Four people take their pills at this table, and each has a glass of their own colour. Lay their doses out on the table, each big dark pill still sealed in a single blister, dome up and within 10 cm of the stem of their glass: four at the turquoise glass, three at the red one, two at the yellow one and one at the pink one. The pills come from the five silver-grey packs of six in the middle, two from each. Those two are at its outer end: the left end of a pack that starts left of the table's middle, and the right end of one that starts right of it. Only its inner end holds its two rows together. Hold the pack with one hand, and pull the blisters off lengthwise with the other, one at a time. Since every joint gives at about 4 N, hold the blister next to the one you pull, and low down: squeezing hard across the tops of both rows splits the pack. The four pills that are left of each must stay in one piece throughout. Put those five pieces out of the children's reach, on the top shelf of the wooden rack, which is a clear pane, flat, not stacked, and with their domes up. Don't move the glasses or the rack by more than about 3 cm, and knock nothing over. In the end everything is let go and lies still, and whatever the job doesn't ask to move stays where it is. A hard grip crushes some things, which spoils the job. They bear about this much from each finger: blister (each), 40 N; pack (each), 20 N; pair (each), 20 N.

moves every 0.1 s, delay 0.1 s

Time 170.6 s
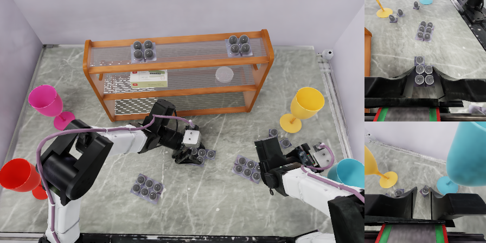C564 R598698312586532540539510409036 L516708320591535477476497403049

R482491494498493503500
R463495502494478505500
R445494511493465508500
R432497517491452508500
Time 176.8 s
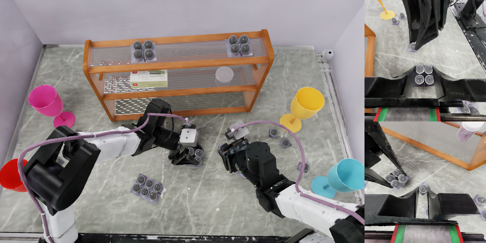C564 R535697323461546580590501543023 L510693318593536490490496401049

R554502499490548498500 L467442524502452501500
R558504502491553498500 L463450526499448502500
R562500502495556499500 L459455528498446502500
R565497501498558499500 L457455529498445502500
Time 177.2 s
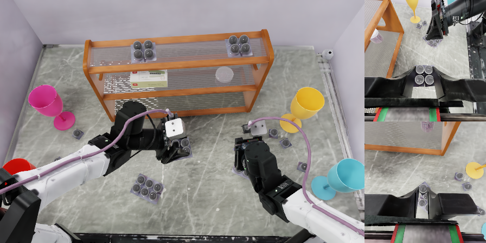C564 R548696324497551586600501503023 L500678320589538525528498404049

R569498496501559499500 L451452529497447502500
R573500493503560498500 L444450530496448502500
R578504487505559495500 L437445536497450502500
R581505482506559493500 L435436541499452501500
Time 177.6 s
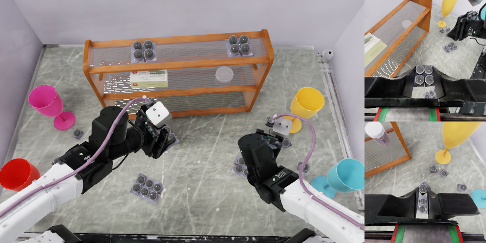C564 R566694325542549576587502450023 L488663324569541560566498425049

R579505479506556491500 L432431540501451501500
R576504478506554490500 L427431539501449501500
R573505478505551489500 L428434534502448501500
R570507476504548488500 L429436531502447501500
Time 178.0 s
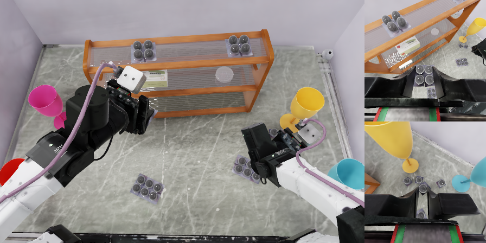C564 R590696322581543539542503409023 L470637335535538585593498463049

R562511477502541489500 L437449529502452501500
R555514478500535489500 L445461526500457502500
R542519482500526491500 L458475521500468502500
R532522488500518492500 L469480517502476501500
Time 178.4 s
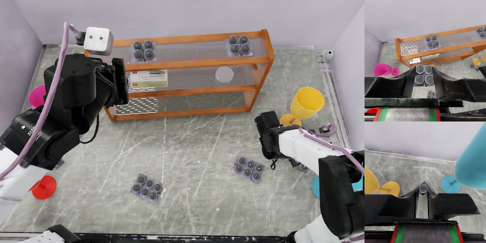C564 R606702318592538508507504400023 L458625341505539592600500494049

R519519489497510494500 L479486513503484501500
R512514490495504495500 L485490511503488500500
R506506493496501495500 L489490511504491500500
R505502494496500496500 L491490511504492500500
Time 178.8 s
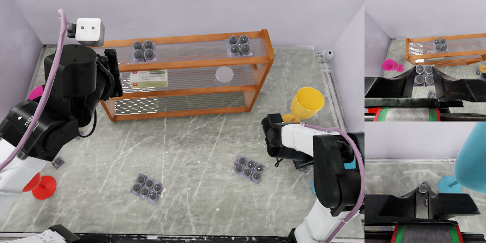C564 R608706317593537502501504400023 L456625341500540592600501500049

R504502494495500495500 L491489512504492499500
R504502493495500496500 L492489512504492499500
R504502493495500495500 L493490510504493499500
R504501493495500496500 L495493506503496500500
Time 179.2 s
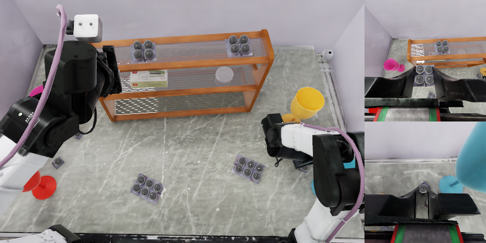C564 R609706317593536502500505400023 L454623343495538592600501505049

R503501493495500496500 L498495503503498499500
R503500494495500497500 L500495503
R502499496497500498500 L501495502
R501499498 L502497501
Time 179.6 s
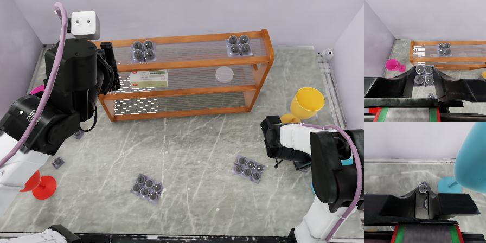C564 R609707316594533501500501400023 L453622344493537593600501507049

hold
hold
hold
hold
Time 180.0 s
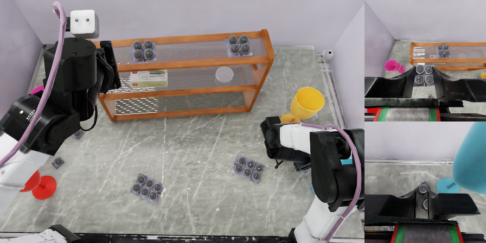C564 R609706315594533500500500400023 L454622344493536593600500507049

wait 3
L501499507500502500500
L502497515
L501501536501502500500
L501505555502501501500
L500512565
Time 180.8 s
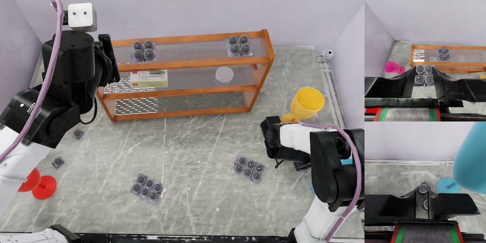C564 R609706316594533500500500400023 L452621351492535593600498510049

L500515567500504502500
L501517551501506501500
L502519536502506500500
L503517517502505501500
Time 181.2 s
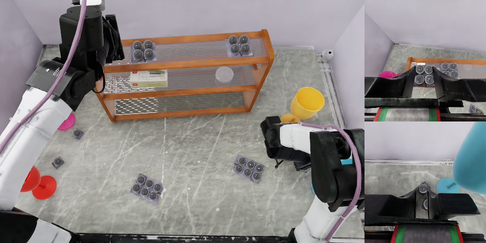C564 R609706316594533500500500400023 L451629370491536593599499510049

L504519508500503501500
L503517504499503502500
L502512503499502502500
L502508502499502502500
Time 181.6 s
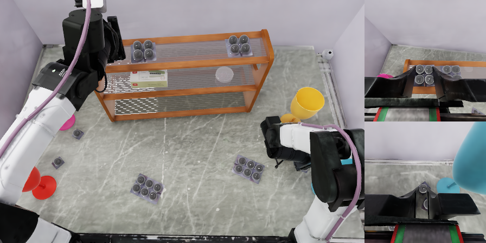C564 R609706316594533500500500400023 L451632371492535593600498509049

L502506502499502502500
L502507501498502502500
L502507501498502502500
L501507501498502502500
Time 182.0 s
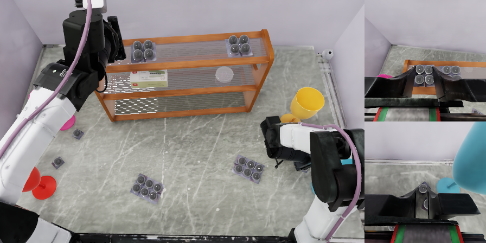C564 R609706316594533500500500400023 L451632371492535593600498509049

L501507501498502502500
L501507501
L501506501
L500504501
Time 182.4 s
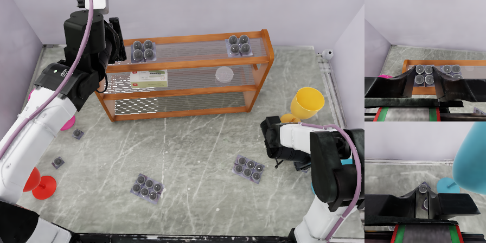C564 R609706316594533500500500400023 L452634371493536593600500507049

hold
hold
hold
hold
R500500499500500500514 L499499500500500499514
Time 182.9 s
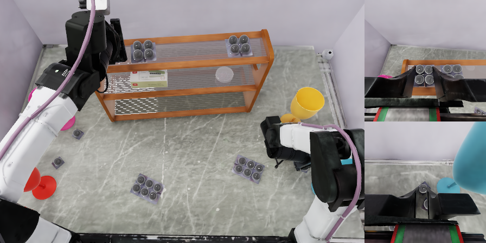C564 R609706316594533501500501400023 L452634371493536593600500507049

R500500499499500500512 L500499500500500499514
R500500499499500500510 L500499499501500500511
hold
hold
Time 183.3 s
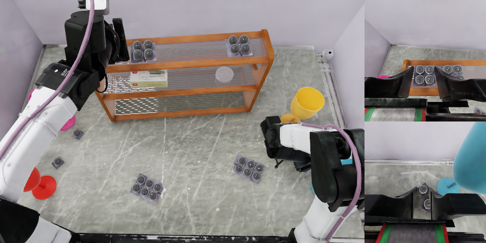C564 R609706316594533501500501400035 L451634371493536593600500507062

L500498499
R496492497500500501500 L500484497503500499500
R492484494 L500472495506500498500
R486475495501499501500 L499458489509500496500
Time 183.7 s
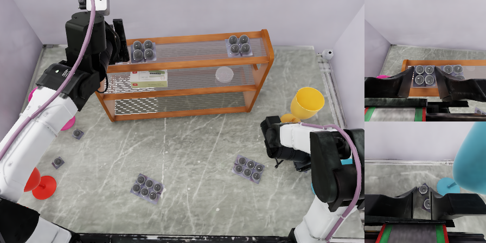C564 R609706315594533500500500400035 L451635371493536593600500507062

R481467497503498501500 L497444484512499495500
R476467502505492502500 L497444472512498495500
R474471503505487502500 L497449462511497495500
R457480500502473504500 L503473444507496496500
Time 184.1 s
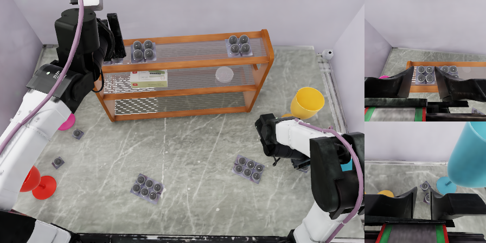C564 R603697317594534507506505400035 L451623367494528596600496507062

R440489496499461504500 L507500431503495496500
R425496496496451503500 L508531427498495497500
R419499500497447503500 L506544431497496497500
R418502501496446502500 L499553439495498497500
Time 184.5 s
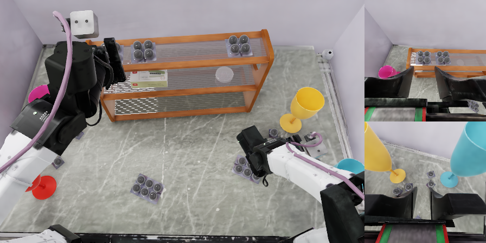C564 R583694315580537547548506413035 L454628345495528596600495506062

R417504499495445501500 L495557445495501496500
R414502497495444501500 L489560450495503496500
R410501495496443500500 L487562453495504497500
R408499490497443500500 L488563457496505497500
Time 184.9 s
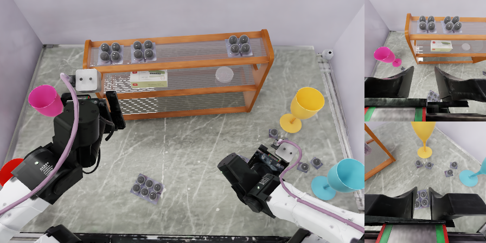C564 R558696313544542580587503451035 L450650327498535593600496504062

R406498486499442499500 L490564460496505497500
R405496481501441500500 L492559467495505498500
R404493477503440501500 L494552472495504499500
R403488472506440504500 L497536482496503499500
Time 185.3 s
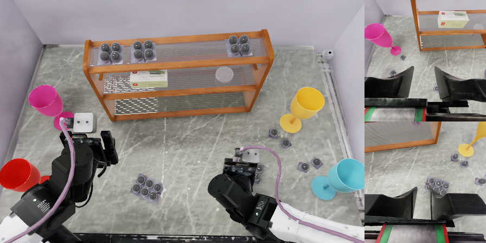C564 R533698307497546589600499504035 L444670315501541591600497500062

R401485468508439506500 L497526487497502500500
R403486464509439507500 L500513494
R404486461510439508500 L501506497
R408486461511442511500 L502502499
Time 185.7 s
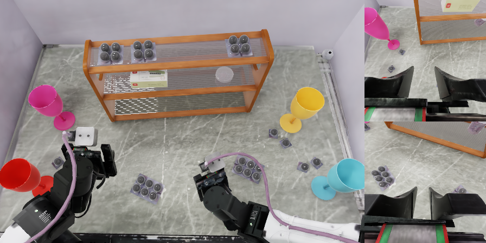C564 R508698299451545574583500555035 L443676312502543590600498498062

R409484461511444514500 L502502499
R419483470510454515500 L501502499
R427479478509463517500 L501502499
R446478487508476516500 L501502499
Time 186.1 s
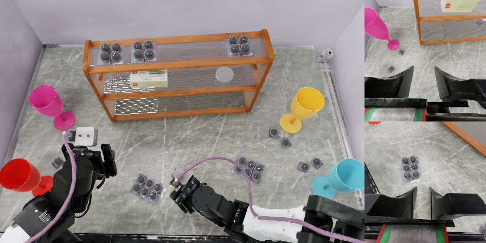C564 R489705291424544547553501585035 L443676312503542591600498498062

R463481493506485513500 L501502499
R476480496506491512500 L501502499
R482477497505493511500 L501502499
R484476498505494510500 L501502499
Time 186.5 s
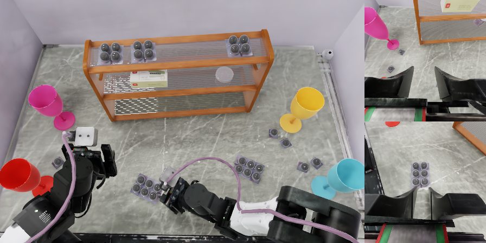C564 R483706290419541541546502589035 L443676312503543590600497498062

R486477498505495510500
R486477499505495509500
R487477499505496509500
R488480499505496508500
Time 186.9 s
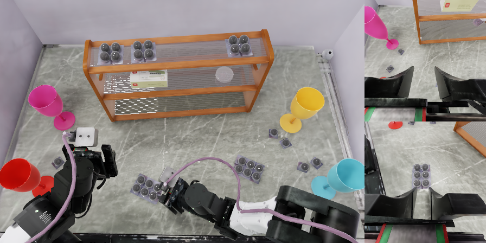C564 R482704290417538540544502590035 L444676312503543590600497498062

R491482500504497507500
R493486500503498506500
R496491500501499504500
R498495500
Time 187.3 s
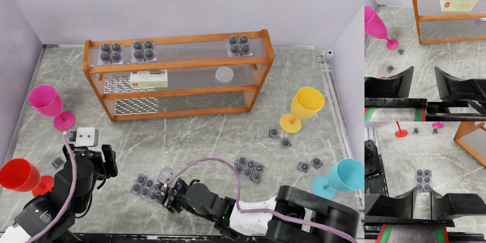C564 R480701290414533539541502591035 L444676312503543590600497498062

R500498500
hold
hold
R492500504500501500535
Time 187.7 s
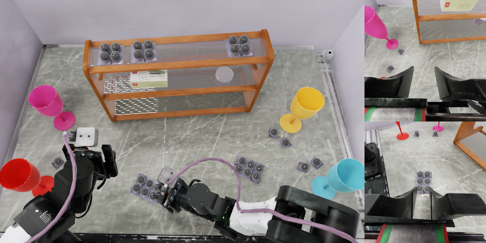C564 R480700290413532539541502591035 L444676312503543590600497498062

R484500507500501500535
R477503510500501500524
R479514509499500497500
R488523505498500495500
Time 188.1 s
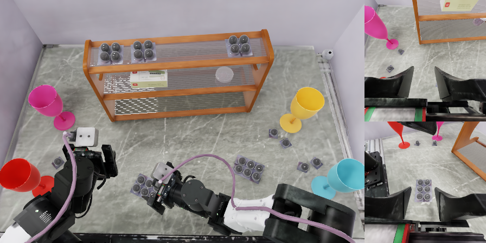C564 R472696293412527539541502591070 L444676312503543590600497498062

R494526502497500494500
R498526501497501494500
R498525501497501494500
R499524501497501494500
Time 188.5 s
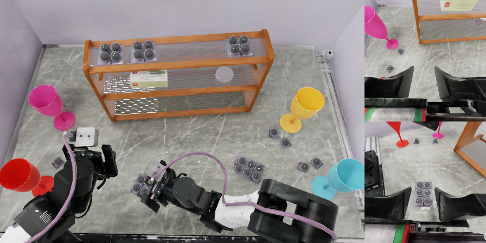C564 R470700294413530539541502591070 L444676312503543590600497498062

R501523500497500494500
R502524499497500494500
R503526498497500493500
R504525499497501493500
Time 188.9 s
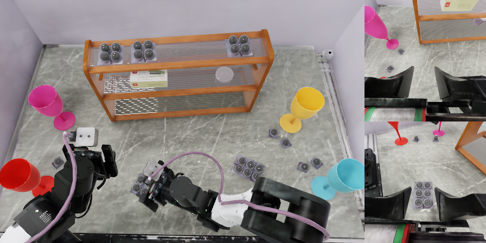C564 R469703295413532539541502591070 L444676312503543590600497498062

R504521499498501494500
R504518499498501495500
R504518498498501495500
R504518498498500495500
R504517498498500495500
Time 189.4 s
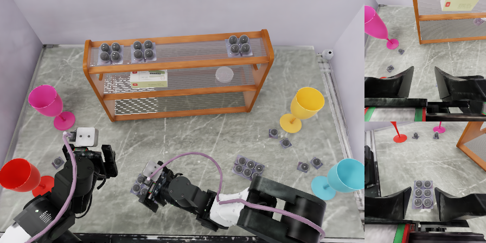C564 R469704295414533538541502591070 L444676312503543590600497498062

R503514498498500496500
R503509498499500497500
R501505499
R501502499
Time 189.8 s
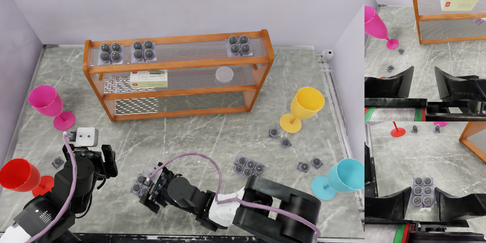C564 R470707294415536538541502591070 L444676312503543590600497498062

hold
hold
hold
hold
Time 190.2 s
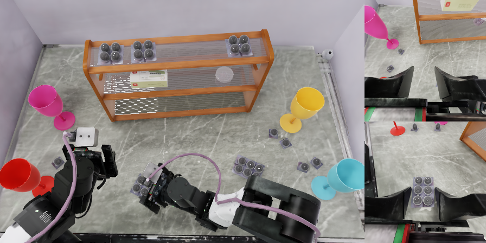C564 R470708294415536538541502591070 L444676312503543590600497498062

hold
R500500500500500500495 L500500500500500500495
R500500500500500500495 L500500500500500500495
R500500500500500500490 L500500500500500500490
R500500500500500500490 L500500500500500500490
R500500500500500500490 L500500500500500500490
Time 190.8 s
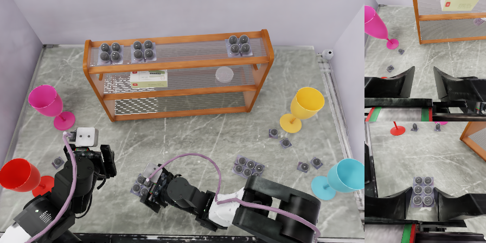C564 R470708294415536538541502591059 L444676312503543590600497498051

R500500500500500500490 L500500500500500500490
R500500500500500500490 L500500500500500500490
R500500500500500500490 L500500500500500500490
R500500500500500500490 L500500500500500500493
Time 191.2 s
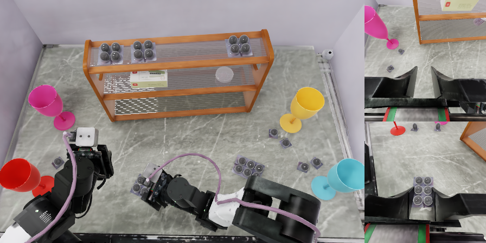C564 R470708294415536538541502591050 L444676312503543590600497498038

R500500501500500500495
R500500501500500500495
R500500500500500500495
R500500500500500500505
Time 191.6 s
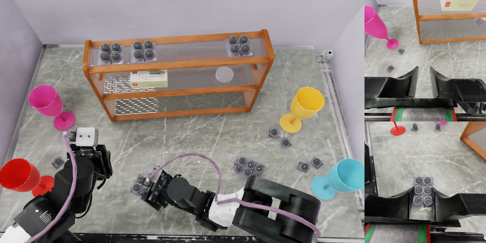C564 R470708294415536538541502591050 L444676312503543590600497498035

hold
R501495499500498499500 L502500501501500499500
R502491497499496498500 L504499502
R505486501499488495500 L511503503502502498500
R510481505498480493500 L517505503503504497500
R514483514497471493500 L525508503504506496500
R517486521497466493500 L531510504504507496500
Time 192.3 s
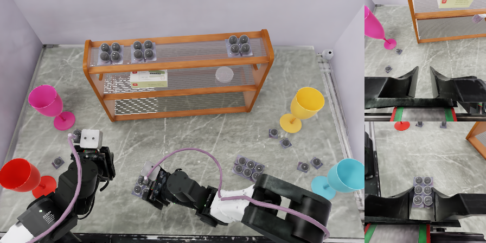C564 R472706297414543527530502595050 L447680311507544590600498493035

R519492519498459495500 L539511503505509495500
R523498513498454496500 L544511503505509494500
R524501508497454502500 L553514495506513493500
R527506505495456506500 L560514490506517492500
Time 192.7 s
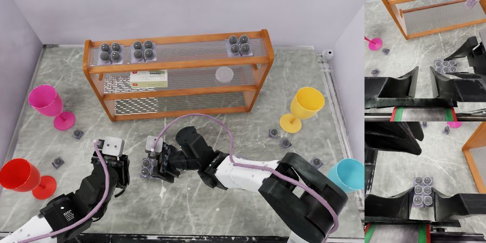C564 R477701311411546500499499600050 L459689308517546587598501480035

R526512497493463509500 L562516485506520492500
R522512493492469511500 L560516485505522491500
R514511489493479510500 L546512496504516491500
R508510488494486507500 L535506507504511491500
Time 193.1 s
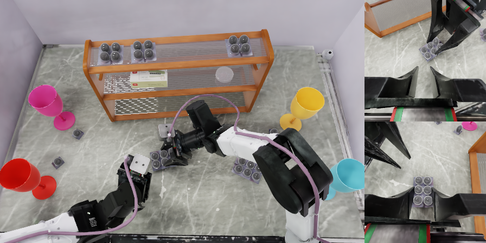C564 R484707317412541475473501596050 L474701301535548581592502460035

R504504487495491506500 L524498513504505492500
R503499490496494504500 L517495513504503493500
R503499491495496503500 L511491511504501494500
R504499492495497502500 L508490509503501494500
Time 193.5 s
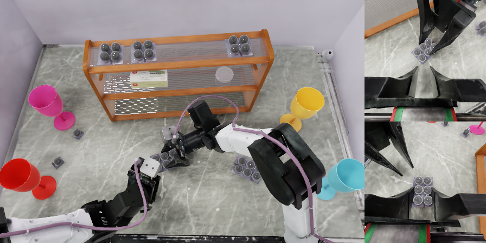C564 R484708315412538470468500595050 L478704303538547580590500457035

R504499493495497502500 L507490506503501495500
R504499492495497502500 L506491505502501496500
R503499493495498502500 L505492505502501497500
R502499495496498501500 L505493504502501497500
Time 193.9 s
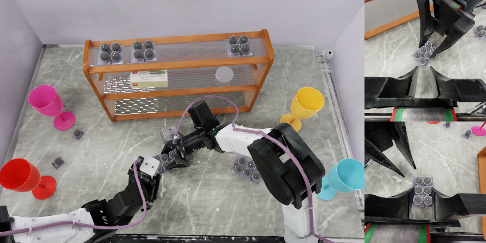C564 R484708314413536468466502594050 L478703304539545580590498457035

R502499497 L505493504502501497500
L504494503
L503496502
L502498501
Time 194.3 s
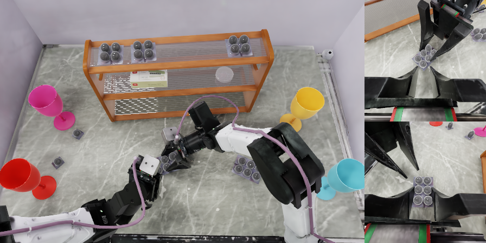C564 R485707312413535465465504593050 L479702304541543581590497456035

hold
hold
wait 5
L502504506500500501500
L504507510
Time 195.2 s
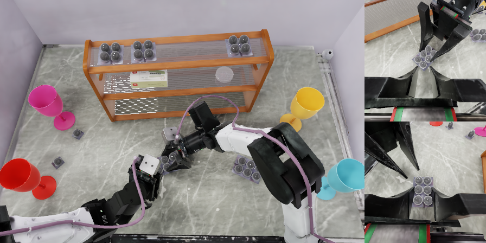C564 R485707312413535465465504593050 L480702305541543581590497456035

L505508513499500502500
L506504513
L506500509
L504501506501500499500
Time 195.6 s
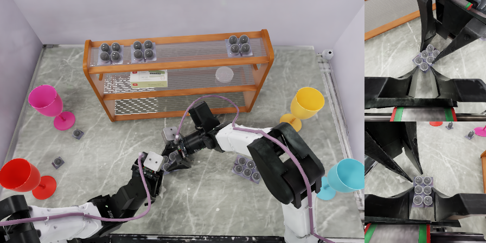C564 R485707313413535465465504593050 L480705308539546580590499457035

L501505503500499500500
L500507503499499501500
L499507503
L500503504500498500500
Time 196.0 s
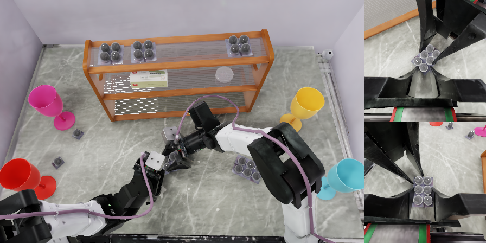C564 R485707313413535465465504593050 L480708308538547579590500457035

L500500503
L501498503
L500497503
L500498503
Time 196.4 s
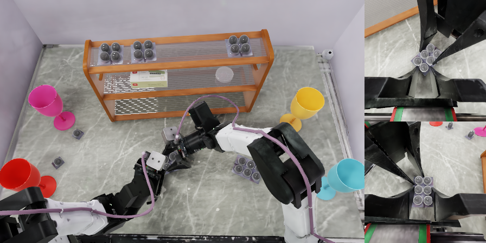C564 R485707313413535465465504593050 L480709308538548579590500457035

L500498502
L500498502
L499499502
L499499501
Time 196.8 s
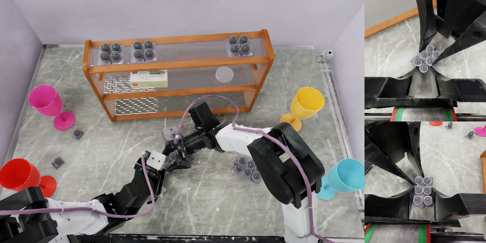C564 R485707313413535466465504593050 L481708308538547580590500457035

hold
hold
hold
hold
